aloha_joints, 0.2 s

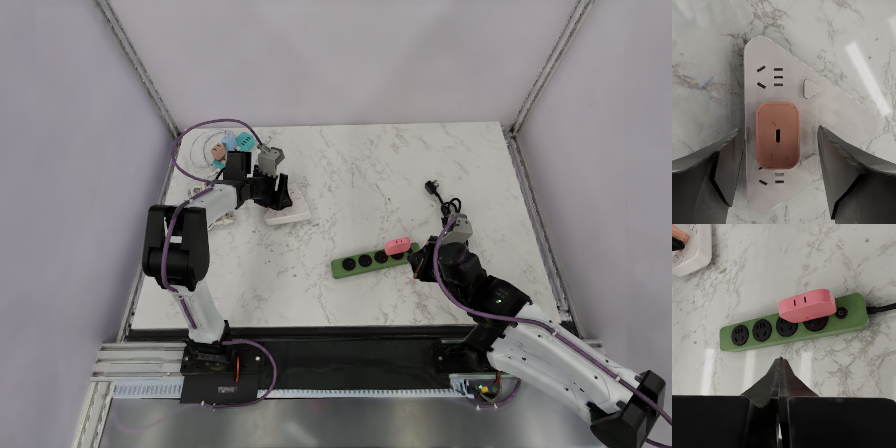R joints 43 36 29 -24 19 41, 204 -154 154, 81 33 -48, 11 -89 -44, 0. L joints -6 107 67 -9 26 11, 437 191 60, 53 -50 -68, -52 -83 21, 59. Camera -172 1 949, 50 3 -86, 0 -100 -3
[-0.108, 1.867, 1.165, -0.158, 0.460, 0.200, 0.69, 0.753, 0.631, 0.503, -0.415, 0.335, 0.715, 0.00]

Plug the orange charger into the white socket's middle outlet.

[-0.101, 1.818, 1.189, -0.177, 0.478, 0.206, 0.70, 0.753, 0.631, 0.503, -0.415, 0.335, 0.715, 0.00]
